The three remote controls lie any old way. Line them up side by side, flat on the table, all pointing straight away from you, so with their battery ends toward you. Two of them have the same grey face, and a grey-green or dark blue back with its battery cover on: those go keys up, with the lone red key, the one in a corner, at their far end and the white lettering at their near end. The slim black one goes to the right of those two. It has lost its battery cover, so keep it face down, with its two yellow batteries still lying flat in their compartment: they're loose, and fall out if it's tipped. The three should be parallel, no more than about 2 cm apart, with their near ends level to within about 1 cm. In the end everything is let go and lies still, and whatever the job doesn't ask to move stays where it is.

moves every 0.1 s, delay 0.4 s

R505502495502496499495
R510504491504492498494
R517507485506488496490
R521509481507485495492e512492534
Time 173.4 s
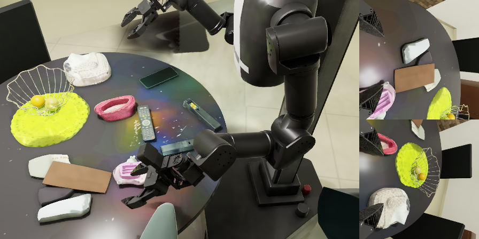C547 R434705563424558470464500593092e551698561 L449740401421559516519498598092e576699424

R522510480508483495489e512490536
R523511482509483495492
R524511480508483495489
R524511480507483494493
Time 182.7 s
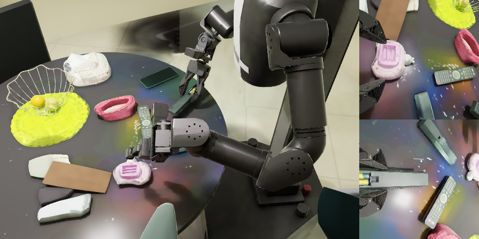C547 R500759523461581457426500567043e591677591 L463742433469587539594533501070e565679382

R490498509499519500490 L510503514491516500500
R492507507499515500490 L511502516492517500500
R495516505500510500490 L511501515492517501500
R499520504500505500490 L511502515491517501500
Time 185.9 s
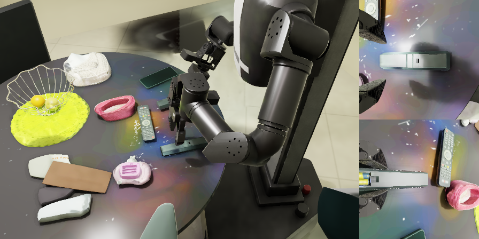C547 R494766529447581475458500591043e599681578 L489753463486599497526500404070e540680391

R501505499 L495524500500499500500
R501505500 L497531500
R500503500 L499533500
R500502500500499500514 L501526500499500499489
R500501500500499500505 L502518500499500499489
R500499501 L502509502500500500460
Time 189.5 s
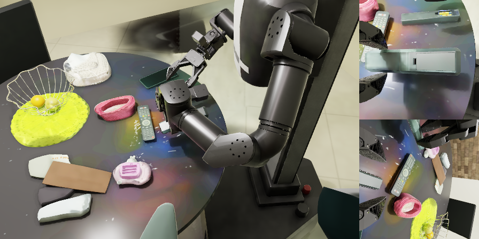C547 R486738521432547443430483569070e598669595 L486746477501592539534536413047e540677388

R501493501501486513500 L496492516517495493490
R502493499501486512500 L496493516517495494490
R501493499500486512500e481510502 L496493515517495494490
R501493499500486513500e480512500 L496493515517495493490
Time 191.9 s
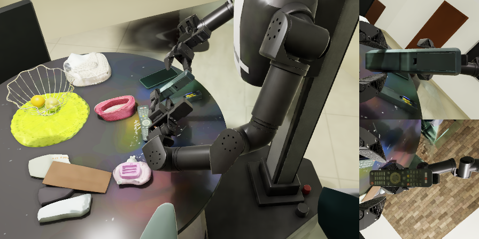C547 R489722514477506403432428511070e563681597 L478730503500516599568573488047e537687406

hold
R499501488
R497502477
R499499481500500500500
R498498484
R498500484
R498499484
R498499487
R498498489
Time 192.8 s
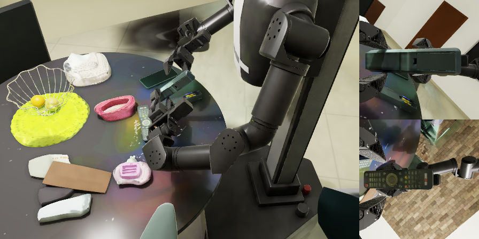C547 R488723507477507403432428511070e563683595 L478730503500516599568573488047e537687406

R499498492
R499499494500500500488
R499499494500500500488
R499499493500500500491
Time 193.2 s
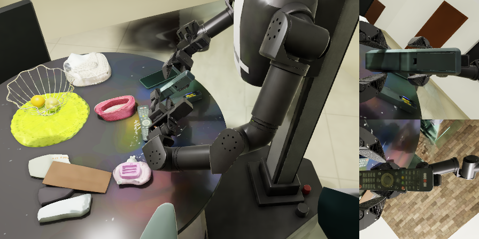C547 R488723502477507403432428511070e563684593 L478730503500516599568573488047e537687406

R499499493
R499499495
R499499496499500500460
R499499497500500500460
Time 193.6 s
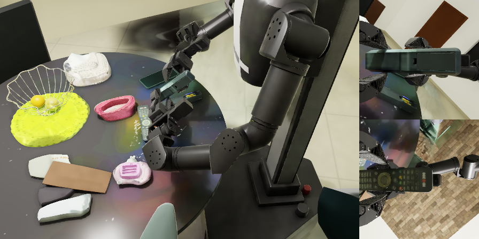C547 R487723499477507403431428511059e563685592 L478730503500516599568573488047e537687406

R500500499500500500460
R500499499500500500460
R500500500500500500460
R500500500500500500460
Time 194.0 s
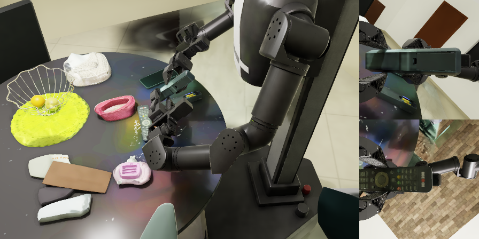C547 R487722498477507403431428511047e563686591 L478730503500516599568573488047e537687406

L500500500500500500523
L500500500500500500523
L500500499500500500520
L500500497500500500509
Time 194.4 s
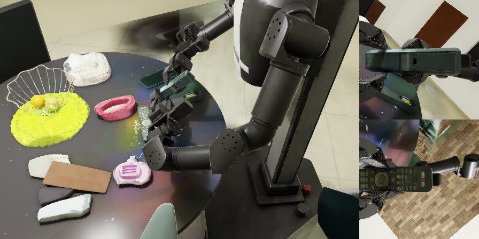C547 R487722498477507403431428511047e563686591 L478730503500516599568573488047e537687406

R501502502503498502490 L499500491
R503505504507495504490 L498500485
R502507506511493507490 L495504483496497496500
R502508507513491509490 L493507483494494491500
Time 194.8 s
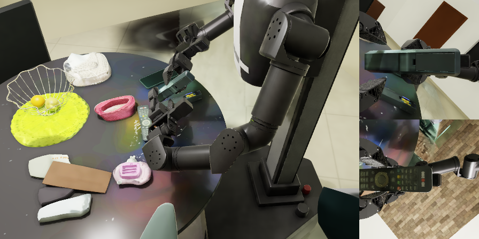C547 R487723498477507403431428511047e563685592 L478730503500515599568573488069e537687405

R501508507513490509490 L496509488493493488500
R501508507513490509490 L497512493492493486500
R502509506514490509490 L497510496491493486500
R503509506514490509490 L496509496491493486500
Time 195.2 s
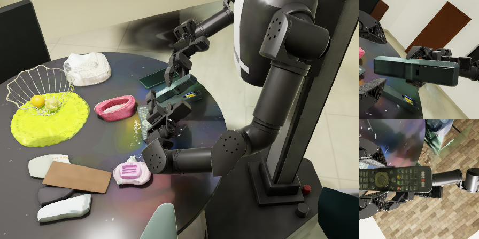C547 R489727500486520403437422493047e560684594 L475730497497519598572568489069e539686401

R503508505513490509490 L496508496491493487500
R503508505513490509490 L495508496490493488500
R503508505514491509490 L495508497490494489500
R503508505514491509490 L494507497490494489500
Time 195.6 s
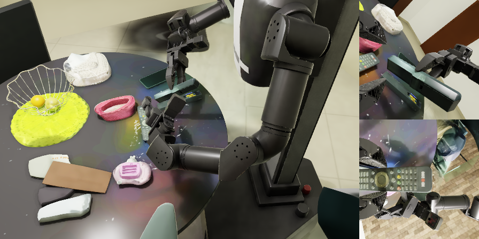C547 R491732502496539408450419468047e555681598 L473735494491533594586549491069e545684394

R504508505513490509490 L493507497490493489500
R503508505513490509490 L493506498489493490500
R503508505514490509490 L493507498489493491500
R504508504514490509490 L493505500489493492500
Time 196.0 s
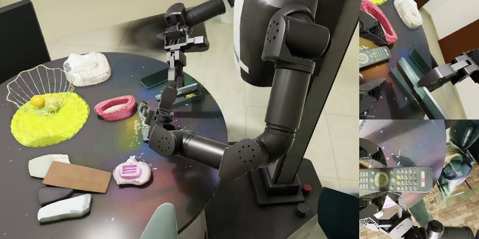C547 R493736505503557418466423446047e552679600 L470739493489549587595531494069e546682391

R504508504513490509490 L493506499489493492500
R504508504513490509490 L492506500488493492500
R504508504513490509490 L492508499487493492500
R504507503513490509490 L492506501488493493500
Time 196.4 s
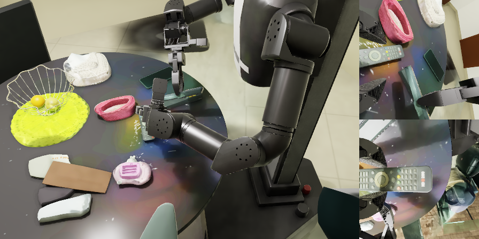C547 R494741508505573432485433427047e548678600 L467743491488564576599516502069e542682393

R504507503514490509490 L491508500487492494500
R504507502513490509490 L491509500486491494500
R505508501513490509490 L494508502489493495500
R505508502513490509490 L495507502493495497500
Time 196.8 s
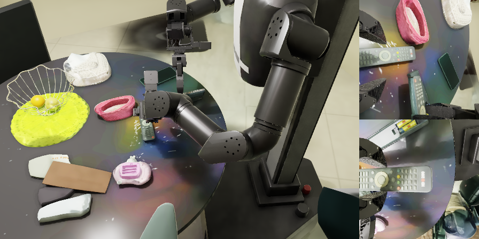C547 R496745511503586450504449414047e546678599 L464747490489578561599505511069e535682399

R506508501513490508490 L497506499496497498500
R505509502513490508490 L498503499
R506511501513490509490 L498501498
R506513502513490509490 L499501498
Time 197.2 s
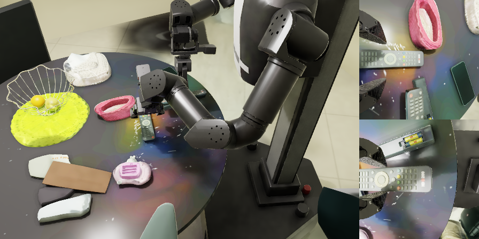C547 R498749513497595469523470407047e543680596 L462751490489588547598500521069e528682406

R506515499509493505490 L499501498
R503515498504497502490 L499501498
R501515501503498501490
R501512501502498501490
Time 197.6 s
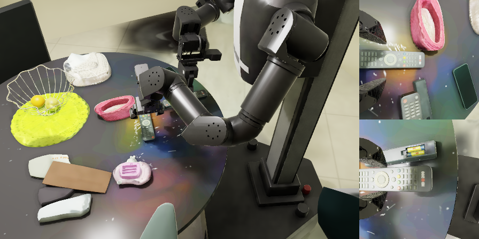C547 R500755515487598488538494408047e541683592 L461751491490588546598500522069e527682408

R502509500
R501507500
R501507500
R501507500
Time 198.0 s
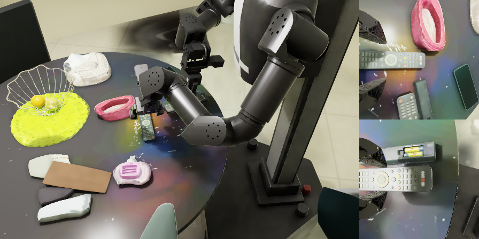C547 R500760515485599492542500409047e542685589 L461751490490588546597500522069e527682408

R501507500
R501507500
R501505500
R502502500
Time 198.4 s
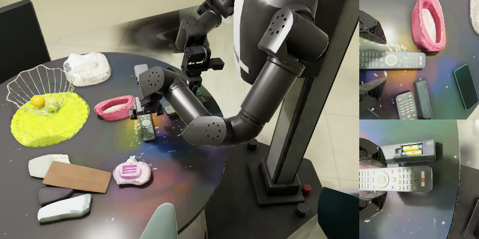C547 R500763515484598492542500409047e542686589 L461751490490588546597500522069e527682408

hold
hold
hold
hold
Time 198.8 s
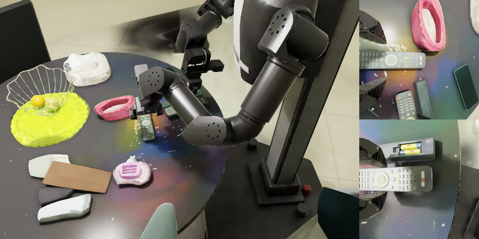C547 R500764515484598492542500409047e542686588 L461751490490588546597500522069e527682409

R502503500 L498511504499500500500
R503506500 L496522509
R503506500 L498529512499501499500
R501505500 L499532510
R500502500501501500514 L500526506499500499489
R500501500 L502519503499500499489
R501500499 L501509502500500500460
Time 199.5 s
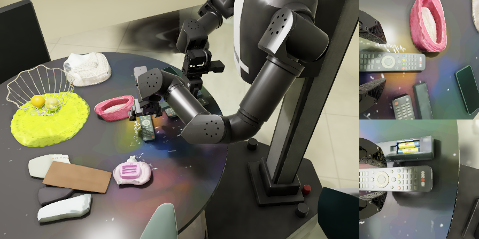C547 R501766515485599492542500409047e543686588 L459758493490589545598500522069e526683412

R501499500500500500496 L501504501500500500460
R501495500500500500493 L501501501500500500460
R500491500500500500494 L501501501500500500460
R498485501 L501500500500500500460
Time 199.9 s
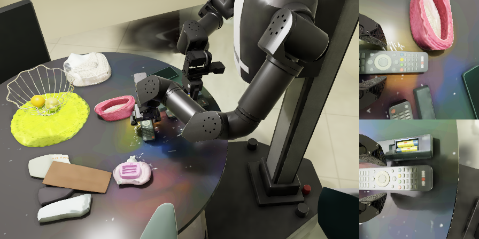C547 R501766515484599493542500409059e543686588 L459766495490589544598500522051e526685417

R497479501 L501499500500500500460
R502478512498499501510 L501496500
R508479523497498500510 L500492500
R509484525499498500507 L499492501
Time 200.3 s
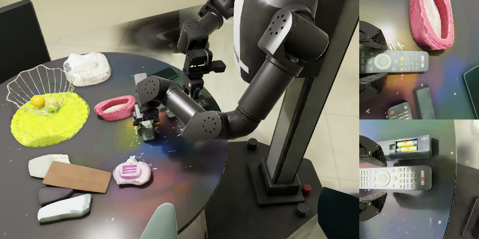C547 R502763514485599493542500409052e543685590 L459766495490589544598500522047e526685417

R507488520498498500511 L498491500
R508491518498498500509 L498491500e495495495
R506492519499499500507 L498491500e495495495
R506494514 L498493500
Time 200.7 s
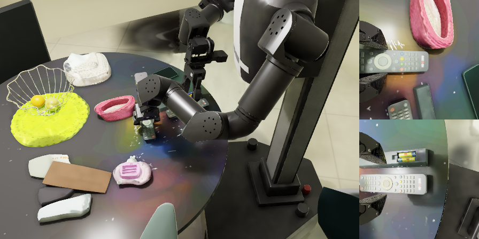C547 R505755521486598490544497410061e545680597 L460764495491589544598500522047e526684416

R503495512499499500500 L499495501
R501497506 L500496500
R501492509 L500490500
R505487511 L500484500
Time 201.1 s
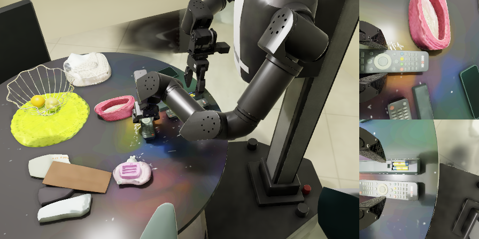C547 R508752527487598487546495411069e548674604 L459762495490589544598500522047e525683415

R502491508 L498487502
R500497503 L498494502
Re498496503
hold
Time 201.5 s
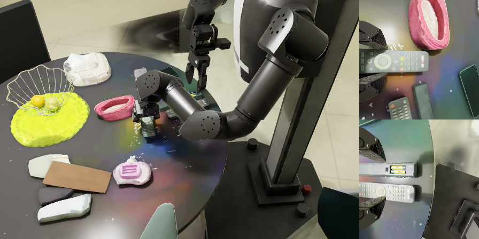C547 R510749531487598486547494412069e549669608 L460758495490590544598500522047e524683414

hold
hold
hold
hold
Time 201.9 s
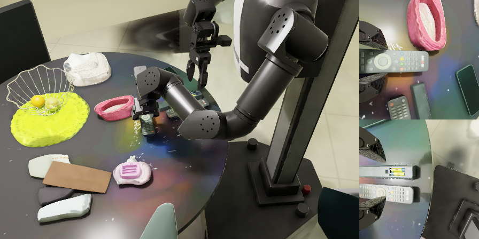C547 R510749531487598486546494412069e549667609 L459757495490589544598500522047e524682414

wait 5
L504497500500504500490
L508494501500508500490
L512496501500513501490
L516499502499517501490
L518503500498518500490
L518503501499519501490
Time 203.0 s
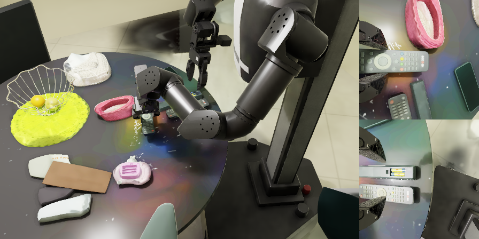C547 R510748531487598486547494412069e549667609 L462755496494589545599500513047e523681412

L519505499499519501490
L520505499498518500490
L520505500498518500490
L520504501499518501490
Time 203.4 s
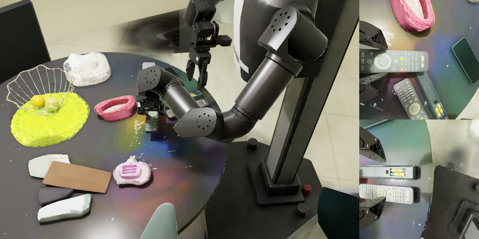C547 R510748531487598486547494412069e549667609 L469755498504589546599500490047e521678409

L522504499499518501490
L523504499499518501490
L523503500499519501490
L524502500499519500490
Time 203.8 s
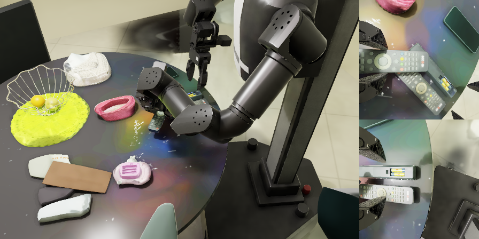C547 R510748531487598486547494412069e549667609 L477756499516589542593501463047e519675408

L525502501499518500490
L526502501499518501490
L529501502499519501490
L530500503499519500490e499502507
